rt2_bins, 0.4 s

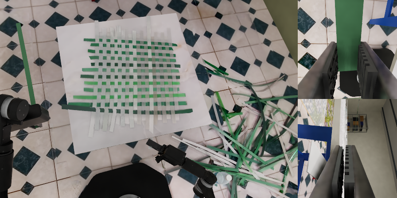R 299 -139 4, 70 72 0, 0 0 100, 2. L 461 267 74, 1 -12 -99, 4 -99 12, 16. Camera 190 33 969, 29 -21 -93, -26 -96 14

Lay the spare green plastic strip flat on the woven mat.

0 129 128 125 128 128 128 255 123 94 128 123 127 123 255
